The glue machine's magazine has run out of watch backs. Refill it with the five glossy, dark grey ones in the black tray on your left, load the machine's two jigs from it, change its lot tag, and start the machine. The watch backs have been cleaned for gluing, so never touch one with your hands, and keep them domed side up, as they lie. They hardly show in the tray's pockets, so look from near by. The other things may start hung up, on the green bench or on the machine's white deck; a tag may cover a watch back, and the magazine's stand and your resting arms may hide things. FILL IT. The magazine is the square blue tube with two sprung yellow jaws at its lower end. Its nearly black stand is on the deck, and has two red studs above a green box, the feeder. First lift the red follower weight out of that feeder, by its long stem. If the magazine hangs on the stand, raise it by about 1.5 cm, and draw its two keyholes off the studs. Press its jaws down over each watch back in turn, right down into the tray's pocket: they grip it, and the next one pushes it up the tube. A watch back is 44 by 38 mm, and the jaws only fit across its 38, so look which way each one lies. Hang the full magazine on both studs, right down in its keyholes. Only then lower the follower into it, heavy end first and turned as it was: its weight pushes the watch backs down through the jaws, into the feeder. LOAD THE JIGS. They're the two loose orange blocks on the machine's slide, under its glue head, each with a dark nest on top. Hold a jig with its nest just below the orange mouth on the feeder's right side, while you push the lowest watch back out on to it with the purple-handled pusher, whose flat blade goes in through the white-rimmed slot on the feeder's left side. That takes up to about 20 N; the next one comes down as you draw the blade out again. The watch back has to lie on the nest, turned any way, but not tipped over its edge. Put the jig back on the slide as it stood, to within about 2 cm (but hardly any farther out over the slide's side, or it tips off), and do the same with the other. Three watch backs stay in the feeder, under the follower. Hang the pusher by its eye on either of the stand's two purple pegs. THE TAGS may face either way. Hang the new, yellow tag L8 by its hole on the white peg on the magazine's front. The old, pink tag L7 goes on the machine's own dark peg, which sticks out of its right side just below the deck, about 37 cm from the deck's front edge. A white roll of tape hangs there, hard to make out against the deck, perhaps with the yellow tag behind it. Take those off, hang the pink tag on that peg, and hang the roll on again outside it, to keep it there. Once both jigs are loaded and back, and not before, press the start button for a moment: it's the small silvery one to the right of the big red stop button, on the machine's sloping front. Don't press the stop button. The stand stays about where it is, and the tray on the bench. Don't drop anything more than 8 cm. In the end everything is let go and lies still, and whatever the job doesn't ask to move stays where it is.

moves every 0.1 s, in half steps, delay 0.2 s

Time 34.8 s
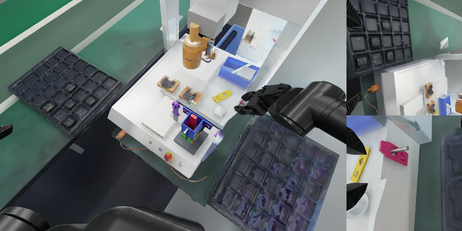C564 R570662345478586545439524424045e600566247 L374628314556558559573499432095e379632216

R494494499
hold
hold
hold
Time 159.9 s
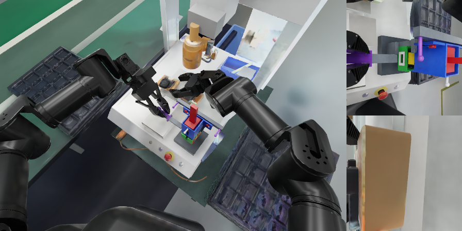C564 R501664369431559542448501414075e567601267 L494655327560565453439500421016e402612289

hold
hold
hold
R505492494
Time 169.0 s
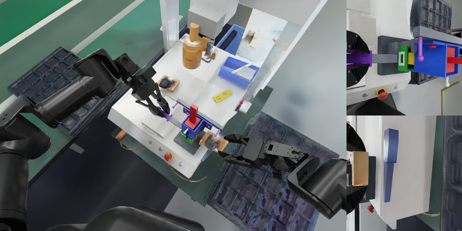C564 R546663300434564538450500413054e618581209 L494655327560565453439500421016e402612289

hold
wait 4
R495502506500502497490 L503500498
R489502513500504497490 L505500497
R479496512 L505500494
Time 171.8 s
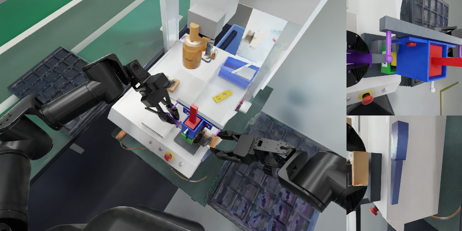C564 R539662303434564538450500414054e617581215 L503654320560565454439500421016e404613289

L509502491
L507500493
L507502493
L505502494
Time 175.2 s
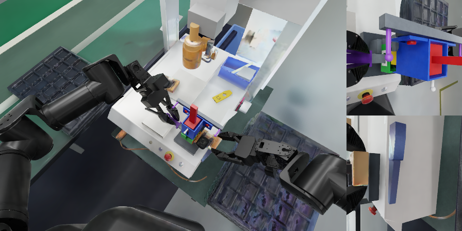C564 R540663302434564539450500414054e617581214 L503655320560565453439500421016e404614289

R509504491 L483498514
R509502491 L487498512
R507502493 L487498512
R505502494 L487498512
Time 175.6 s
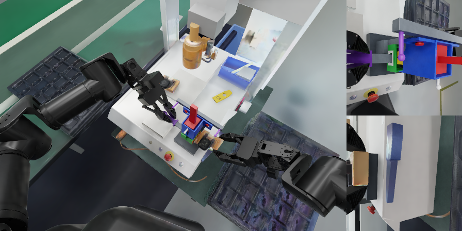C564 R542663301434564539450500414054e618581212 L500655322560565453439499421016e403613289

R505502494 L487498512
R505502494 L488498511
R507502495 L490498510
R504502495 L491498509
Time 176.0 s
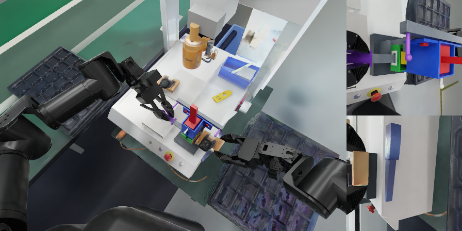C564 R543663300434564539450500414054e618581211 L498655324560565453439499421016e403613289

R505502497 L491498509
R504502495 L491498509
R505502497 L491498509
R505502497 L491496509
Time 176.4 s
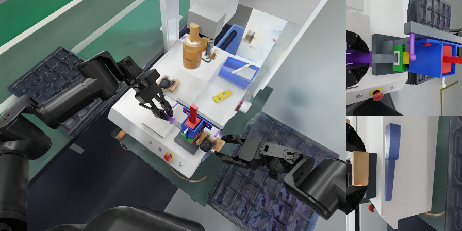C564 R543663299434564539450500414054e618581210 L497655325560565453439499421016e403613289

R505500497 L491496509
R507502495 L494498509
R504502495 L493498507
R504502495 L493498507
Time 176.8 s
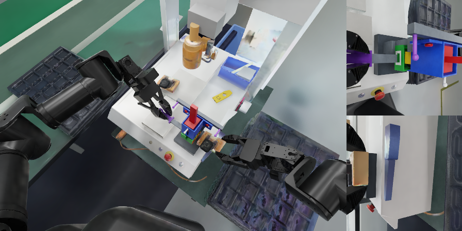C564 R544663299434564539450500414054e618581210 L496655325560565453439499421016e402613289

R504502495 L493496507
R505502497 L491496509e495488503
R504502495 L493496507e495486503
R504502495 L491500509
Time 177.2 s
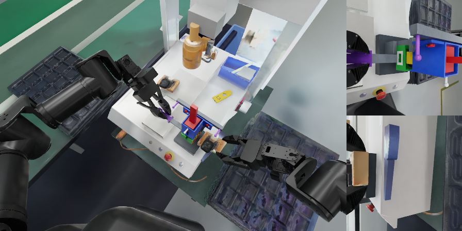C564 R544663299434564539450500414054e618581209 L495655326560565453439499421016e402612289

R504502495 L495500506
R503502498 L496500505
L497498502
hold
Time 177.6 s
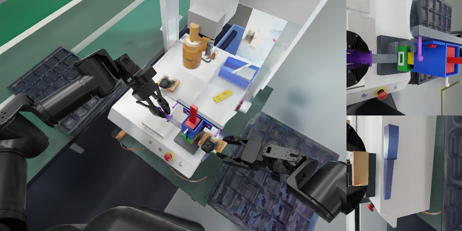C564 R545663298434564539450500414054e618581209 L495655327560565453439500421016e402611290

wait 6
R520496518498500497490e499498508
R562480559494500495490e495492531
R587456595491502494490e492486550
R574450587495504496490e491486543
R533468546e495494521
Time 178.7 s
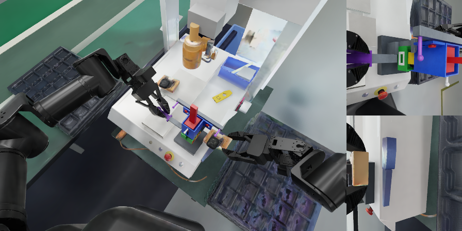C564 R552661304435567535451497413054e618581211 L494655327560565453439500421016e402611290

R507492510
hold
hold
hold
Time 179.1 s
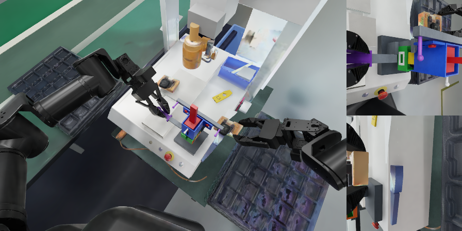C564 R559656313436568535449497414054e617579217 L494655327560565453439500421016e402611290

R494502512e498502514
R484504543502498496490e487508544
R466506586504498492490e474516580
R437504619508498494490e456530607
R408504629509498499490e440544616
R388506622506502505490e429556610
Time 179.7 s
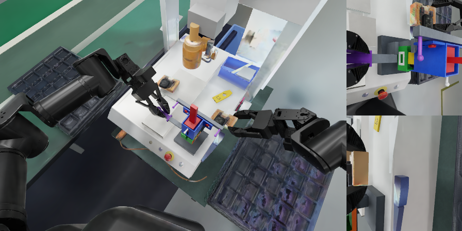C564 R554657324438570536450500413054e613582227 L494655327560565453439500421016e402611290

R382506604504504512490e426560592
R399506575502504513490e434552566
R437506545501504509490e456534539
R477502519e482514516
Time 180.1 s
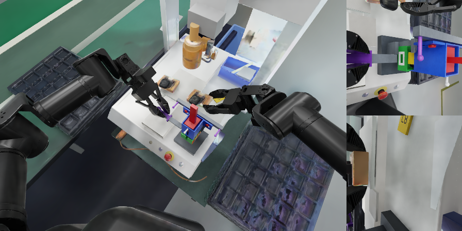C564 R532658346435566538450501413054e600591247 L494655327560565453439500421016e402611290

R499500508
R502500503
hold
hold
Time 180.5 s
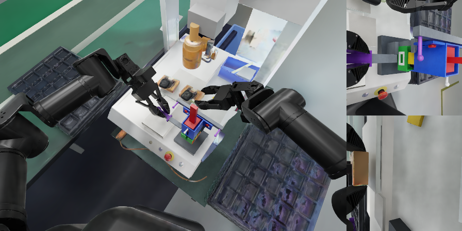C564 R527658350434564539449500414054e596595251 L494655327560565453439500421016e402611290

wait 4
R500510503
R500518507
R500524507
R501518504
R501514502
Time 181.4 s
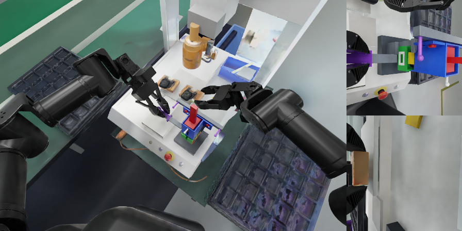C564 R527660351434564540449500414054e595596251 L494655327560565453439500421016e402611290

R500508500
R502506499498500501516
R500504500498500501516
R500502500500500500513
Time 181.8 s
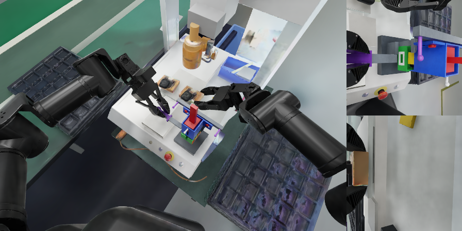C564 R527663352434564540449500414054e594597252 L494655327560565453439500421016e402611290

R499502498500500500506
hold
hold
hold
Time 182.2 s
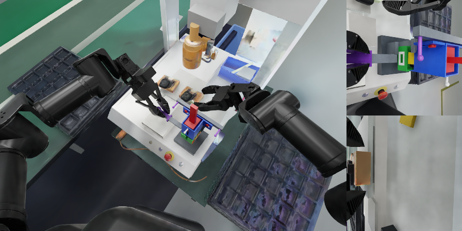C564 R526663352434563540449500414068e594597252 L494655327560565453439500421016e402611290

hold
R507492495
R510480493
R513470493
R510466493
R510468493
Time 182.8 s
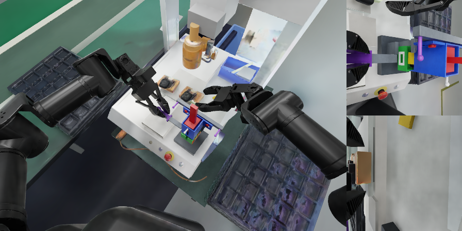C564 R528661351434564540448500414068e595596251 L494655327560565453439500421016e402611290

R508474494
R503484498
R500492500
R497494500
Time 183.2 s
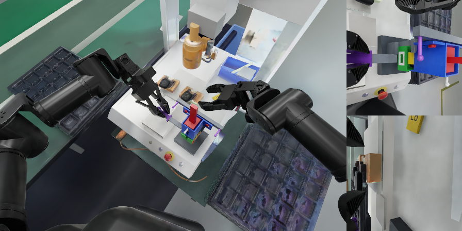C564 R530656349434564540448500414068e598594249 L494655327560565453439500421016e402611290

R497494500
R498496501
hold
hold
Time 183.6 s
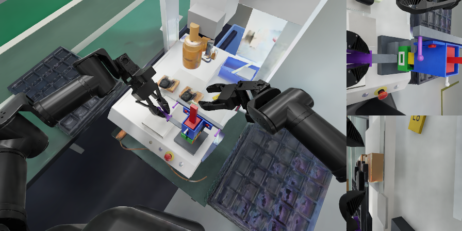C564 R530656349434564540449500414068e598593249 L494655327560565453439500421016e402611290

L504480519504496499490e502494503
L511426563509482496490e505480511
L516356612516466491490e510462520
L512300634520456486490e511450526
L503278621519456482490e513446525
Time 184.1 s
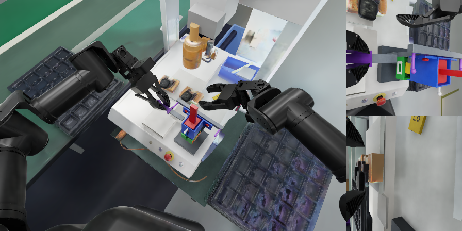C564 R530656349434564540448500414068e598593249 L495649332563566458443502418016e402609290

L493300591514464482490e510452520
L490364551510476486490e507466513
L497442520504490492490e503486505
L500490503
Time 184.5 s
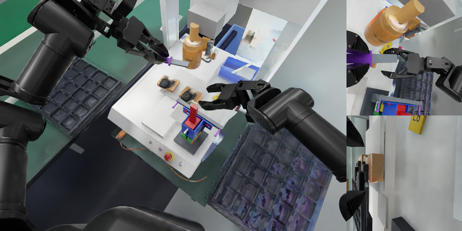C564 R530656349434564540448500414068e598593249 L494607357578561489473517405016e404599295

hold
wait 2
L523496474497508502490e509498506
L571486403489524505490e527494513
L612476319484544512490e546490519
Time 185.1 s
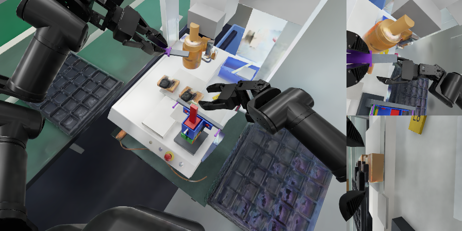C564 R530656349434563540448500414068e598593249 L494602358580559490475518405016e405598296

L613476269483556517490e555488522
L581484280487552519490e553486519
L541494348493534515490e535490512
L514500436499514508490e515494504
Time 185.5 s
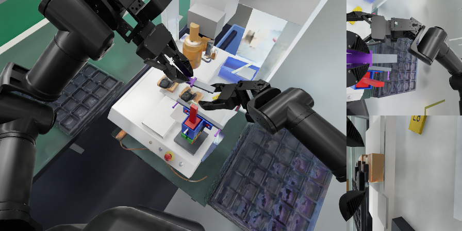C564 R530656349434563540448500414068e598593249 L513598322567563461447503415016e412596299

L502500486
hold
hold
hold
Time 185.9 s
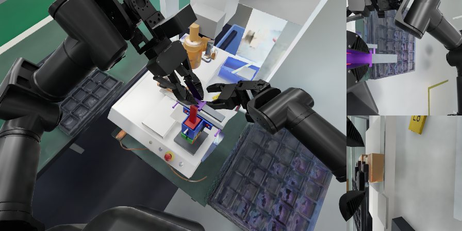C564 R530656349434563540448500414068e598593249 L517598309559565453439499421016e416595300

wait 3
L500514500
L498526501
L498528501502500499490
L500520500
L500514500e486492498
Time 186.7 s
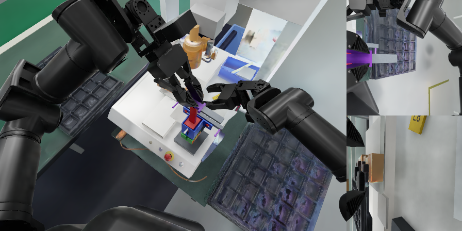C564 R530656349434563540448500414068e598593249 L517601309559566453439499421016e416596300

L500512500e484488499
L498512504
L498514501
L498516501
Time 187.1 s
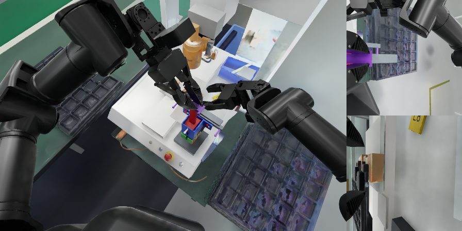C564 R530656349434563540448500414068e598593249 L517603309559566453439499421016e413596299

L500516500
L500514500
L500514500
L500514500
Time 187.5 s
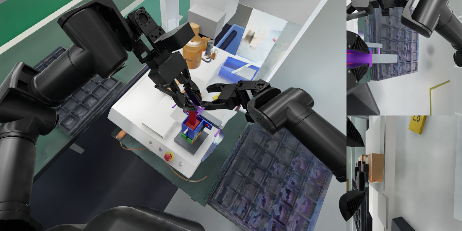C564 R530656349434563540448500414068e598593249 L517606309559566453439499421016e413597299

L500516500e492496499
L498516501e492494499
L497512502
L498510501
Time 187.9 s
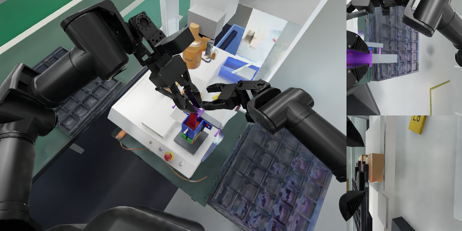C564 R530656349434563540448500414068e598593249 L517608309560565453439500421016e412597298

L498496501
L498484501
L498474501
L500470503
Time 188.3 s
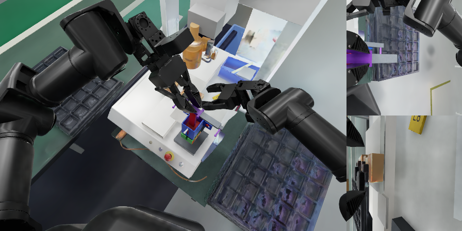C564 R530656349434563540448500414068e598593249 L517608309560566454439500421016e411597298

L500480503
L501492502
hold
hold
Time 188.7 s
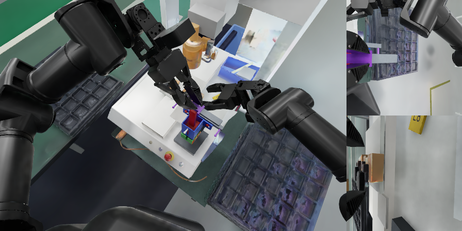C564 R530656349434563540448500414068e598593249 L516604309559566454439499421016e412594299

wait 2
L498498501503502500490e500500500
L498498501512506496490e496500498
L496498501524512493490e488502497
L489502498535516494490e481504494
L485504493544522493490e480504492
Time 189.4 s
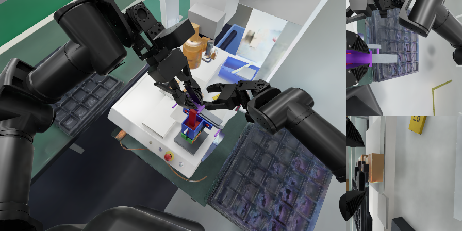C564 R530656349434563540448500414068e598593249 L516603309559567456437505423016e412594299

L482504488551528493490e473504490
L476508487558532495490e472504488
L473510483563534499490e471506487
L469516480566536502490e470506485
